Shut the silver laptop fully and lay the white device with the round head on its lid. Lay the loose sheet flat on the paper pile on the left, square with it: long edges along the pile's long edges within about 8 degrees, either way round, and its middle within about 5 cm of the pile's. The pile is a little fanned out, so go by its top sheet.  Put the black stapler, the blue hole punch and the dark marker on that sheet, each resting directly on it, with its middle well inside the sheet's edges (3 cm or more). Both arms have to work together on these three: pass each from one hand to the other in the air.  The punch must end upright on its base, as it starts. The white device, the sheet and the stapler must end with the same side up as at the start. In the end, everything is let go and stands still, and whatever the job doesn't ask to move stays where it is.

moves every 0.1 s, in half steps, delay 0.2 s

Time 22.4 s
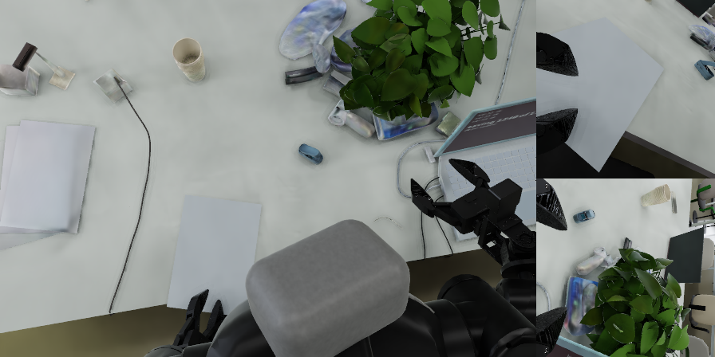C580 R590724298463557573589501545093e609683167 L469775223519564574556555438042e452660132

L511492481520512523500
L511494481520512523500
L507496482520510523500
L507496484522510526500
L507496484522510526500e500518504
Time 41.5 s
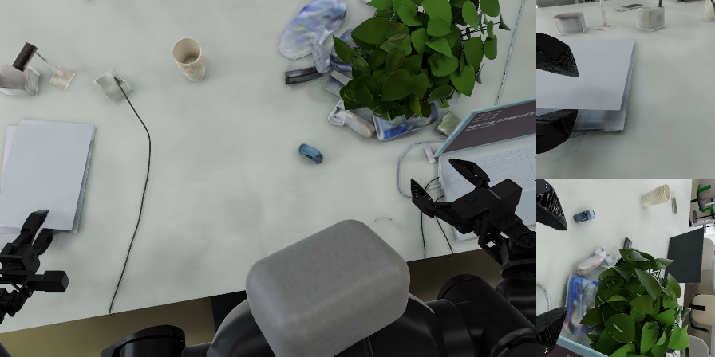C580 R590724298463557573589501545093e609683167 L360773274506564576495576436041e408689183

L498500478
L500500478
L498500478
L498500476
L498500476
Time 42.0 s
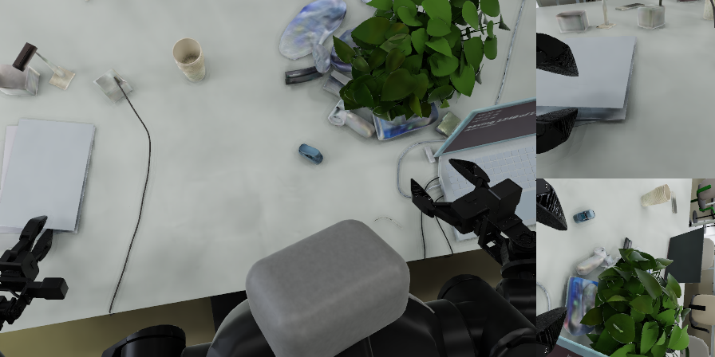C580 R590724298463557573589501545093e609683167 L359774270506565576495576436041e408689182

L496500476
L498498476
L497500484
L499496486
L499492486
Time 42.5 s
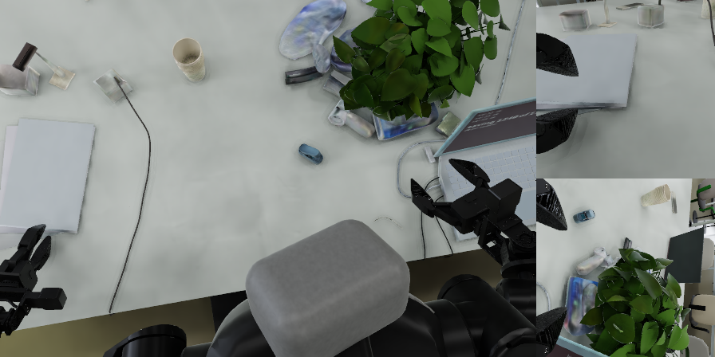C580 R590724298463557573589501545093e609683167 L359774264506565576495576436041e409687179

L499494490
L499490492500500500507
L499484490502500500507
L499480486500500500511
L501482486500500498508
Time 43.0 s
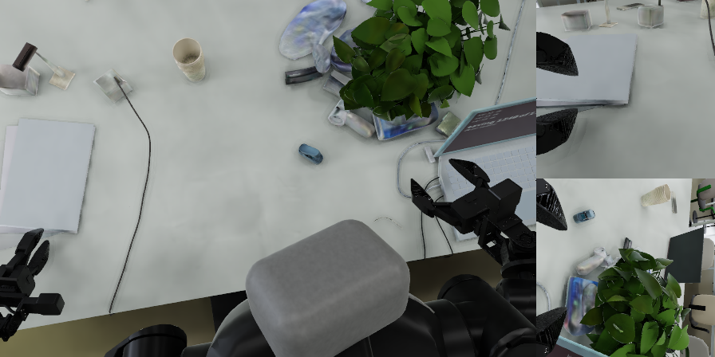C580 R590724298463557573589501545093e609683167 L358772262505565576495576436044e409686177

L501482488500502500510
L499482486500502500507
L499482490500500500507
L499486492
L500492496
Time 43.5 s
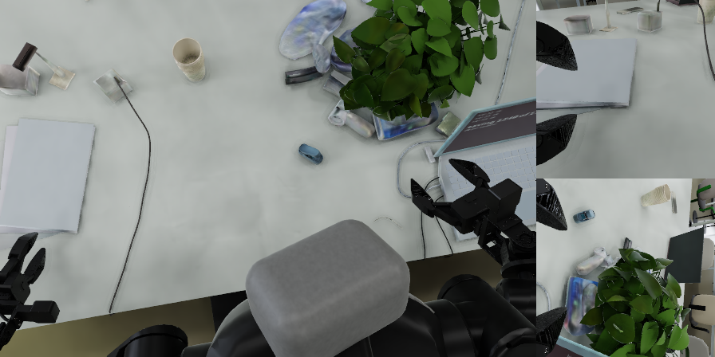C580 R590724298463557573589501545093e609683167 L358768258506564576495577436057e409684174

hold
hold
hold
R523492516494500498490
R544484529488500493490
R561468546489500489474e592528593
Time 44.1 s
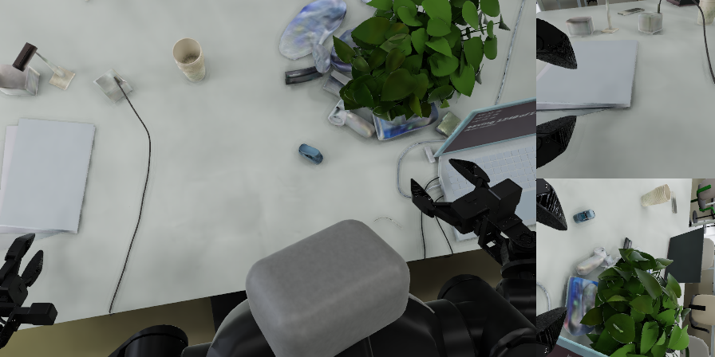C580 R591725298463559571589503545091e613684171 L358766258506564576495577436060e409684172

R563466551489502489478e595516603
R569466551489502489484
R542474535494500494494
R542474535494502494481
R548480533488502493482
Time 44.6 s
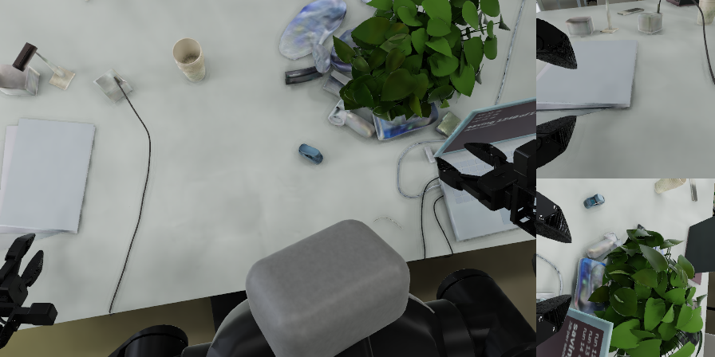C580 R604720307467569564590501544065e630688190 L358766257506564576495576436060e409684172

R563468549489502491485e572448587
R542478533492500495494e555444550
R548482531490502493480
R552484532484502493482
R561472544485502491486e549418572
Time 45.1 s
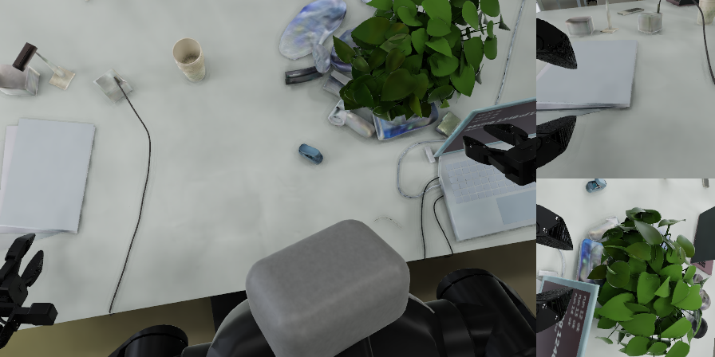C580 R615715315472578556590501543043e644679208 L358766257506564576495576436060e409684172

R538482529490500495494e535428539
R544486527490502493480
R552486530484502493481
R561476542485502491486
R540486527490502495495e513438539
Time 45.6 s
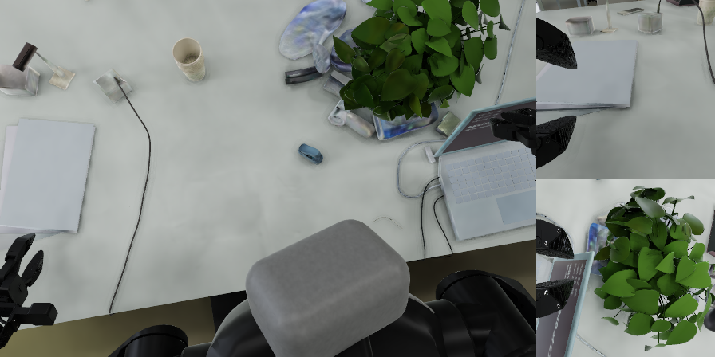C580 R627710324477585547590501543016e651664221 L358766257506564576495576436060e409684172

R534498532490500495487e507446537
R545508543488500495488
R545506551490502495493
R535526547492502497500
R526538552
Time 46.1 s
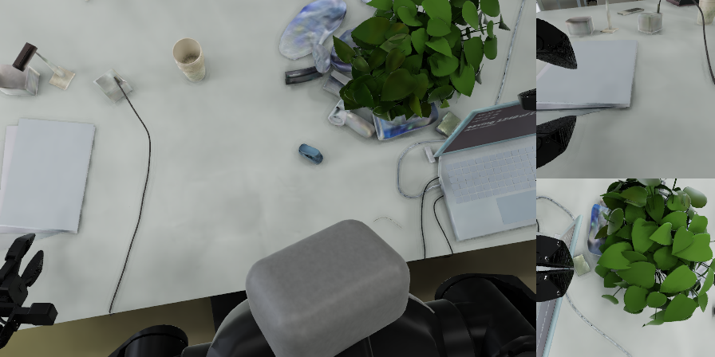C580 R637708333481589541591500543000e654652232 L358766257506564576495576436060e409684172

R523542540
R518552523
R515564515
R513562489
R512550467
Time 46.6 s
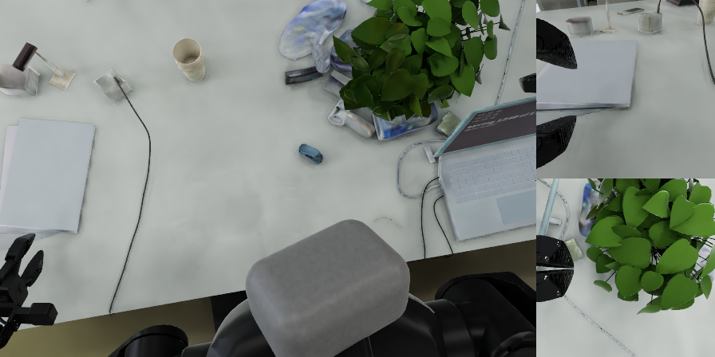C580 R643718345481590540590500543000e653648240 L358766257506564576495576436060e409684172

R511528451
R512512439
R516512419494502500500
R516508417
R510504445
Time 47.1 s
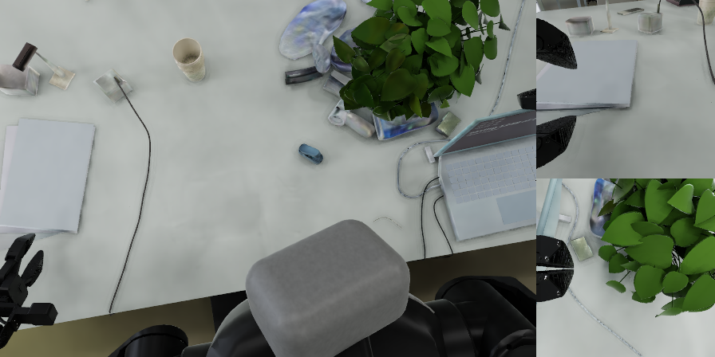C580 R646723333482590539591500542000e654652231 L358766257506564576495576436060e409684172

R510504445
R513502433
R513506435
R512510437
R513514429
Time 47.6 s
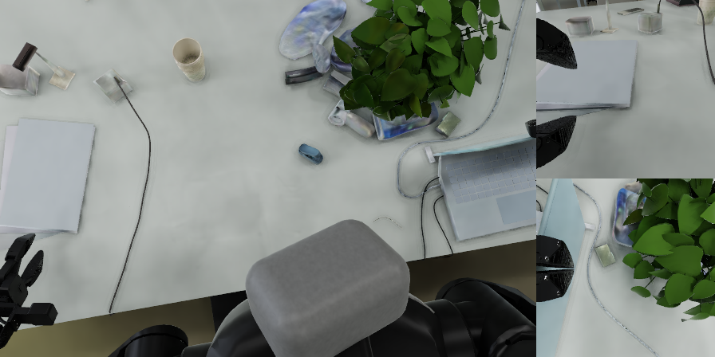C580 R648723320482590539591500542000e653656218 L358766257506564576495576436060e409684172

R513516435
R512520439
R513526435
R512526437
R510530439
